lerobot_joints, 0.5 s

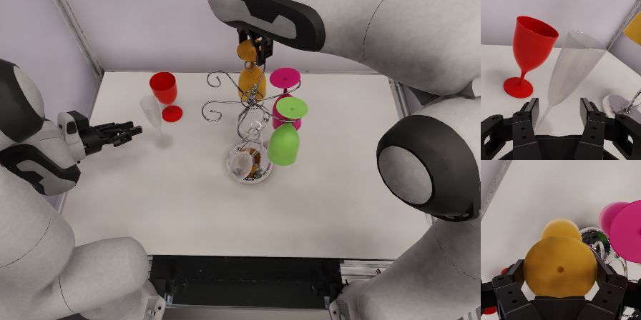R joints 28 9 2 -96 -4 108 44, 545 0 373, 7 -2 -100, -84 -55 -5, 73. L joints 18 10 12 -149 -92 112 86, 465 350 147, 60 -71 -36, -58 -70 40, 47. Camera -98 9 947, 50 2 -87, 3 -100 -1
{"right_j1.pos": 28.4, "right_j2.pos": 9.4, "right_j3.pos": 2.0, "right_j4.pos": -95.7, "right_j5.pos": -3.7, "right_j6.pos": 107.9, "right_j7.pos": 43.6, "right_grip.pos": 85, "left_j1.pos": 18.2, "left_j2.pos": 9.6, "left_j3.pos": 12.3, "left_j4.pos": -148.8, "left_j5.pos": -91.9, "left_j6.pos": 111.7, "left_j7.pos": 86.0, "left_grip.pos": 55}

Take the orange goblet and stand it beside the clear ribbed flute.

{"right_j1.pos": 26.8, "right_j2.pos": 5.3, "right_j3.pos": 2.3, "right_j4.pos": -101.8, "right_j5.pos": -1.7, "right_j6.pos": 113.5, "right_j7.pos": 28.3, "right_grip.pos": 38, "left_j1.pos": 18.1, "left_j2.pos": 9.6, "left_j3.pos": 13.3, "left_j4.pos": -148.7, "left_j5.pos": -90.3, "left_j6.pos": 110.1, "left_j7.pos": 85.4, "left_grip.pos": 55}
